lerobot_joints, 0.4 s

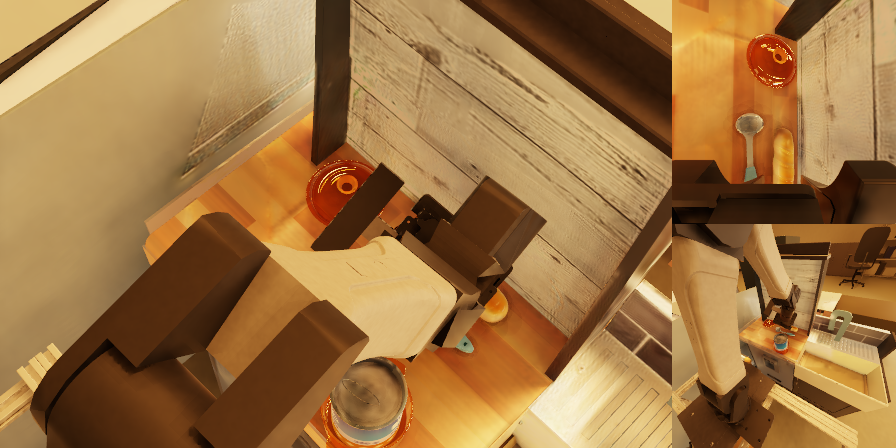R joints 3 111 58 -7 -21 -87, 428 42 50, 44 38 -82, 88 0 47, 47. Camera 107 -119 806, 33 35 -88, 73 -69 0
{"j1.pos": 3.1, "j2.pos": 111.3, "j3.pos": 58.0, "j4.pos": -7.3, "j5.pos": -20.7, "j6.pos": -87.0, "grip.pos": 63}

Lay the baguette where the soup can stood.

{"j1.pos": 4.1, "j2.pos": 115.1, "j3.pos": 59.3, "j4.pos": -4.4, "j5.pos": -19.8, "j6.pos": -85.4, "grip.pos": 63}
